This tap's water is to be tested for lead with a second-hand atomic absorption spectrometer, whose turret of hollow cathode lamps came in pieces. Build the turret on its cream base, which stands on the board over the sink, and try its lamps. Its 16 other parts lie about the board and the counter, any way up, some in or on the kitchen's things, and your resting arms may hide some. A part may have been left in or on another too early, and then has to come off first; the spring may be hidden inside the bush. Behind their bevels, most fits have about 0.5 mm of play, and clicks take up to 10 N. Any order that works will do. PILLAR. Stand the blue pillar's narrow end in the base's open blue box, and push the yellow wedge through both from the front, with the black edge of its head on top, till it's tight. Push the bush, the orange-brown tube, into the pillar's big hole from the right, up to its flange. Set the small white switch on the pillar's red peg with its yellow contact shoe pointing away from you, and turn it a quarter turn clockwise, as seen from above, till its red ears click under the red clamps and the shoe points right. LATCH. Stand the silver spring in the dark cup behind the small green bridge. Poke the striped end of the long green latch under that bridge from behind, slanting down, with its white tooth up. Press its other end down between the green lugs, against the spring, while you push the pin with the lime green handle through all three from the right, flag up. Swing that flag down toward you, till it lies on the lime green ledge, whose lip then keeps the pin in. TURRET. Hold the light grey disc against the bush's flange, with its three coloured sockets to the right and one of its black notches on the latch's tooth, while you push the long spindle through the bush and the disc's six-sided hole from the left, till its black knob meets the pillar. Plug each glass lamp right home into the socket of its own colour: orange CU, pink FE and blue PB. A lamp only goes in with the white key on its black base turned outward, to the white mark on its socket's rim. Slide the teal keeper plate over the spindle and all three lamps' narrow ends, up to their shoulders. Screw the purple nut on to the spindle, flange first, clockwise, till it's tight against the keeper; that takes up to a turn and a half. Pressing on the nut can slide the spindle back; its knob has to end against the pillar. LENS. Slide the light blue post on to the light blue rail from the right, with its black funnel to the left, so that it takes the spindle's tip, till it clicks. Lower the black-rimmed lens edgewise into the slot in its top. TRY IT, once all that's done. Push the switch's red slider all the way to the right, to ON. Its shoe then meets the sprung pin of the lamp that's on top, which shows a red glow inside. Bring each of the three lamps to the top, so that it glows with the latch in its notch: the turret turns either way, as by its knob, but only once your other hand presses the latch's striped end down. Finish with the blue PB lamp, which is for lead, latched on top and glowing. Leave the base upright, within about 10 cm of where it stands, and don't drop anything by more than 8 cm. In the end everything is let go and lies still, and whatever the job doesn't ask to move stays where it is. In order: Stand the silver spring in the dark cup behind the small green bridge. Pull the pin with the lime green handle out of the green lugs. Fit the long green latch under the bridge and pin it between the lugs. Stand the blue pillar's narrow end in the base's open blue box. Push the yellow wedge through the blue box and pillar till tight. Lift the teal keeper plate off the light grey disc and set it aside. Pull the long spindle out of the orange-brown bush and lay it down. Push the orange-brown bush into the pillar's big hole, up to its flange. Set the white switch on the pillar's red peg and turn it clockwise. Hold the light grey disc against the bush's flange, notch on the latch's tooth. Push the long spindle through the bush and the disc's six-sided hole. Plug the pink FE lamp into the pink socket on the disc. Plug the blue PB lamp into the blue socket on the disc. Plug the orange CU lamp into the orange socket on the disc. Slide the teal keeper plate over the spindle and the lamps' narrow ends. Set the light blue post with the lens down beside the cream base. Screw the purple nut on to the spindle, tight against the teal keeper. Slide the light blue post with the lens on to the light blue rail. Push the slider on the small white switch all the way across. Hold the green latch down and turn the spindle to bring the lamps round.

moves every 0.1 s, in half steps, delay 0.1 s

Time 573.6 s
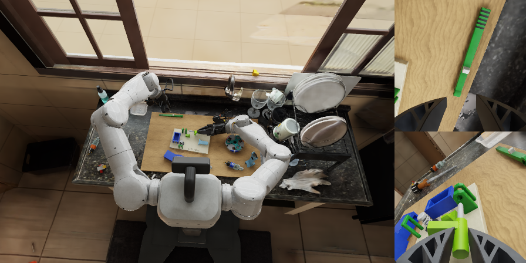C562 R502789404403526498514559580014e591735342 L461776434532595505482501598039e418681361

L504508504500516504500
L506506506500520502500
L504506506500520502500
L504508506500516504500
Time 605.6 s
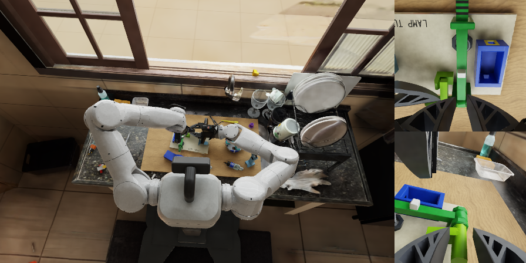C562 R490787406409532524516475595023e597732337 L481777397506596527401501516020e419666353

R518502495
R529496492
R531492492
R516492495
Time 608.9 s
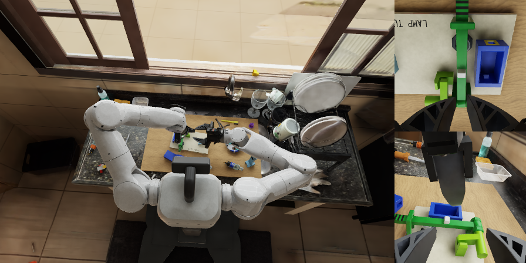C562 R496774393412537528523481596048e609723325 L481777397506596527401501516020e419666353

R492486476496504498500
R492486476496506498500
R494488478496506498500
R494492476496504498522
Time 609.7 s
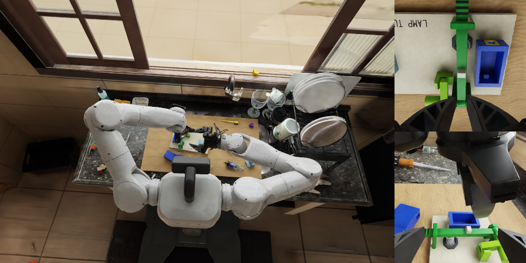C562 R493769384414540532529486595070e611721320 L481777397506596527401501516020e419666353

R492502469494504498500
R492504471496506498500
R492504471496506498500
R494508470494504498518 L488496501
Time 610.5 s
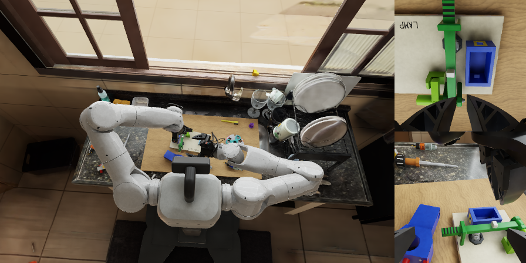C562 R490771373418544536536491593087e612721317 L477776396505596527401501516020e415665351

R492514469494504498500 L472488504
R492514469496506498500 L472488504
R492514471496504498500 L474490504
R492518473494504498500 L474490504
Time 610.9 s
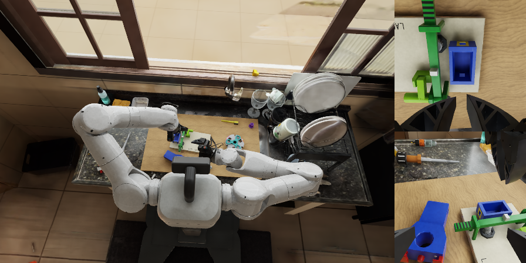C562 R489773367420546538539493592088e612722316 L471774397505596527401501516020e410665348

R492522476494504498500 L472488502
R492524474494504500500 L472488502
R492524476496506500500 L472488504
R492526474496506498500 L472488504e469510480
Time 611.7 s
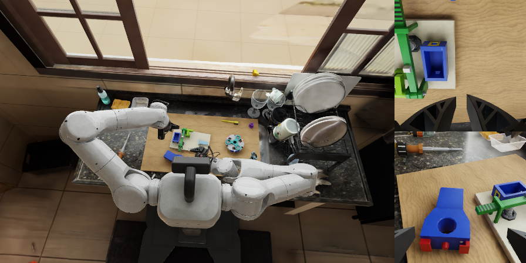C562 R487781360423549541546498589088e611727317 L460770397506596527401501516020e400666340

R493518490 L478492504
R494518494 L480492503
R496518496 L482492501
R496516496498502500500 L484494501
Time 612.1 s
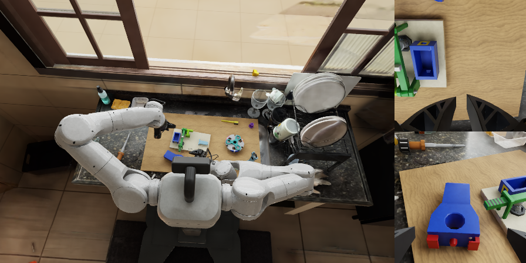C562 R485784358423549541546498589088e610729318 L456768398506596527401501516020e397666337

R498514496 L486494501
R496514496 L486496501
R498514496 L488496503
R498512496 L488496503
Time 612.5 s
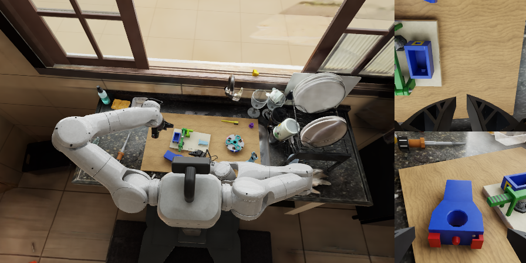C562 R485786357424549541547499588088e609731319 L454767398506596527401501516020e395667335

R498512498 L490496503
R498510498 L490496503
R498510498 L490496503
R498510498 L490496503
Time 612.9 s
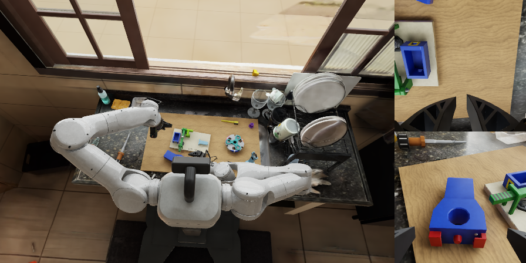C562 R484787357424549541547499588088e608732319 L452766398506596527401501516020e394667334

R500510498 L492496503
R500508498 L492496503
R498508498 L492498503
R498510498 L490498503
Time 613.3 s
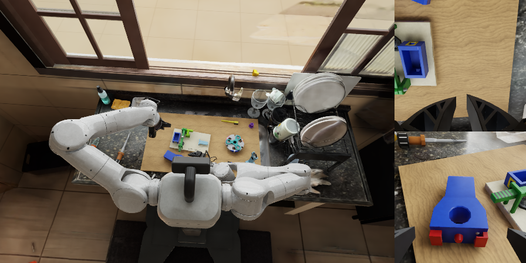C562 R484788357424549541547499588088e608732320 L451766398506596527401501516020e393667333

R498510496498502500500 L490496503
R500510496 L492496503
R498508496 L492496503
R498510498 L490498503
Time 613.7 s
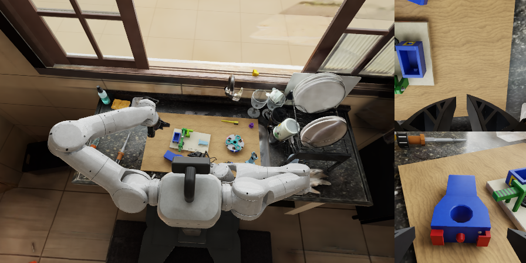C562 R483789357424549542548499588088e608733320 L450765398506596527401501516020e392668332

R500508498 L492498503
R502506498 L496498502
R500504498
R500504498
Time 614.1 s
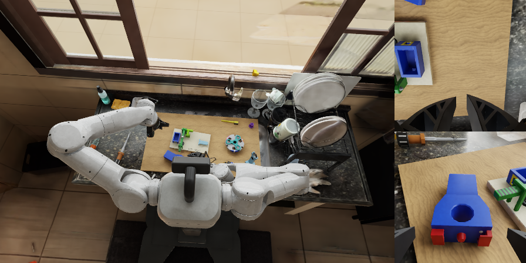C562 R483789356424549542548500588088e607733320 L449765398506596527401501516020e391668331

R502504498
R502504500
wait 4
R496504502498502500500
R492510507
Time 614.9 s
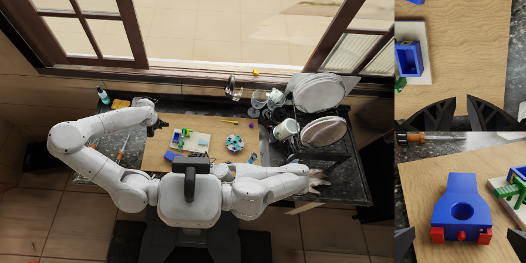C562 R483790356424550542548500588088e607734320 L449765398506596527401501516020e391668331

R483512511
R477514516
R485508509
R487506509
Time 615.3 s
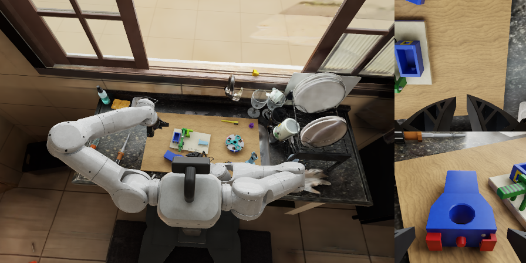C562 R480793358424550542548501587088e604737323 L448765398506596527401501516020e391668331

R485508511
R483508511
R490504507
R490504505
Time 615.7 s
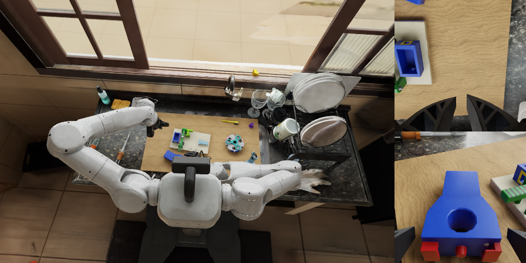C562 R478794360424550542548500587088e602739325 L448765398506596527401501516020e391668331

R490504507
R489506509
R489506509
R488504507
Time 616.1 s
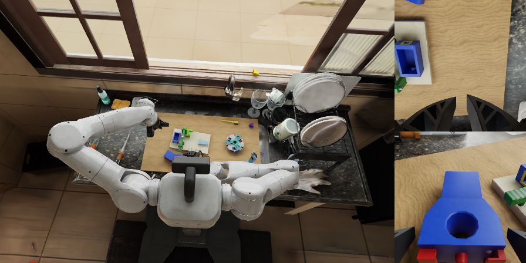C562 R476796361424550542548500587088e600740327 L448765398506596527401501516020e391668331

R494502504500502500460
R498500504500502500460
R498498502500500500460
R498498502500500500460
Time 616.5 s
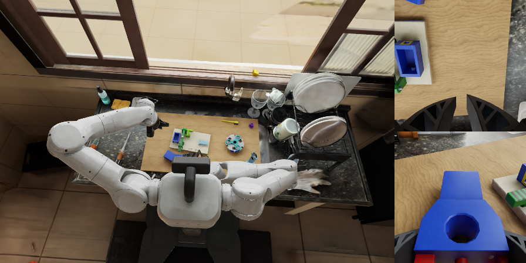C562 R475796361425550542549501587064e599741327 L448765398506596527401501516020e391668331

R498498502500500500460
R498498502502500500460
hold
hold
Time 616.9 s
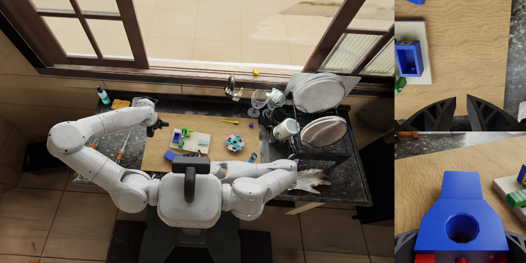C562 R475796361425550542549500587064e599741328 L448765398506596527401501516020e391668331

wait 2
R500480500
R500464500
R498450502
R498450504
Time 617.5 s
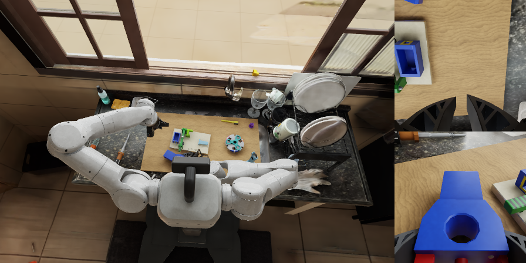C562 R475793361425551542549500587064e600740328 L448765398506596527401501516020e391668331

R510436501508494495490
R522424498515488489490
R520436501523482486490
R512456501525478484490
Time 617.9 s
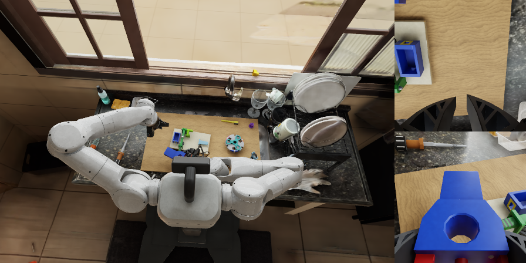C562 R478781361426552541544491590064e603734328 L448765398506596527401501516020e391668331

R510468503525478480490
R508468503527478480490
R506470506527476482490
R506472506525476482490
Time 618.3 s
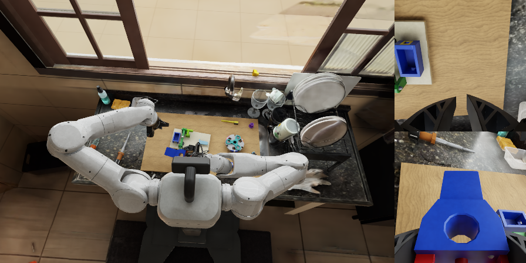C562 R480775362427556539526470592064e605727330 L448765398506596527401501516020e391668331

R507474510523476482490
R504484506513486489490
R502492504504496498490
hold
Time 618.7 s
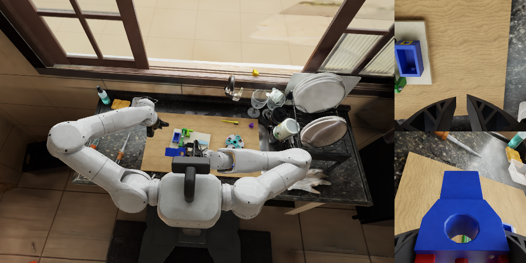C562 R481772363427558536510457590064e605722332 L448765398506596527401501516020e391668331

hold
hold
hold
R502492502510492493490
R504484502517486489490
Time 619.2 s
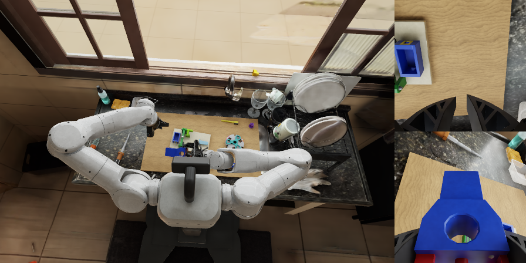C562 R481771363427558536509456589064e605721332 L448765398506596527401501516020e391668331

R502482506519482487490
R502488504512488493490
R500494500
hold
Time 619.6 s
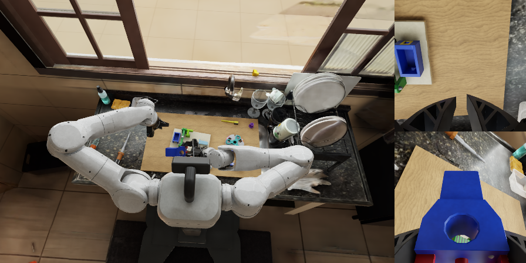C562 R482769364427560534497448585064e605717333 L448765398506596527401501516020e391668331

hold
hold
R502494502508494493490
R504490504513488489490
R502486504517486489490
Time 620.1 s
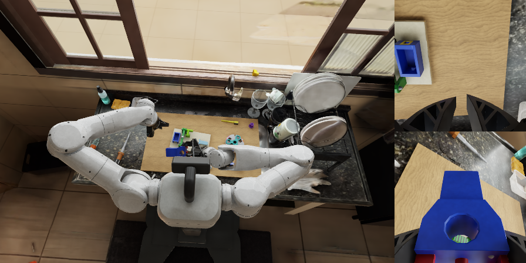C562 R482768364428561534493445583064e605716333 L448765398506596527401501516020e391668331

R502486504517486489490
R502484506521480484490
R503482508523476482490
R501482510523474482490
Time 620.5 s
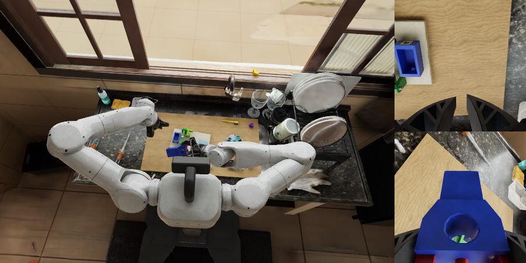C562 R483765365430564533476436573064e605711335 L448765398506596527401501516020e391668331

R501484516525474484490
R501486518525474484490
R501488518523474482490
R499488518521474482490
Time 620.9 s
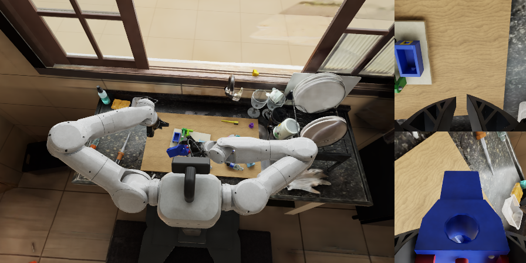C562 R483762367432567530455429555064e603704337 L448765398506596527401501516020e391668331

R499488520523474484490
R499490520523474484490
R499492520521474484490
R498490522521474484490
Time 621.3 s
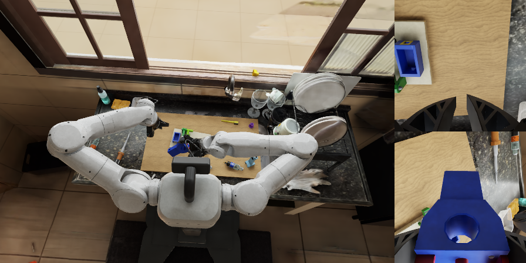C562 R483760370434570527438429532064e601698339 L448765398506596527401501516020e391668331

R500492522521474484490
R498492522521472486490
R498494522521472486490
R496494524521472486490
